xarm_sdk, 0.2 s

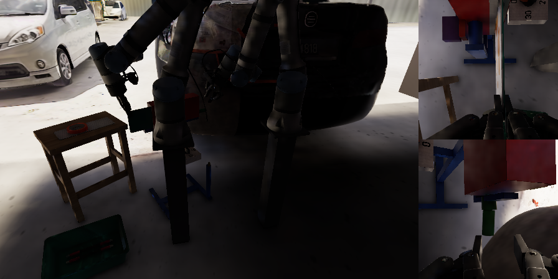R 368 24 637, 34 38 -86, 81 34 47, 36. L 200 432 645, 12 -23 -97, -92 -38 -3, 4. Camera -888 276 1096, 85 -18 -49, -20 -98 0
right.set_servo_cartesian([368.4, 23.8, 636.9, 151.3, -11.4, 118.8])
right.set_gripper_position(354)
left.set_servo_cartesian([200.1, 431.6, 644.9, -178.3, -14.9, -68.1])
left.set_gripper_position(38)

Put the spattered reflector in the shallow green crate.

right.set_servo_cartesian([368.4, 23.9, 637.0, 151.3, -11.4, 118.8])
right.set_gripper_position(348)
left.set_servo_cartesian([198.5, 435.4, 645.7, -178.2, -14.7, -68.1])
left.set_gripper_position(0)
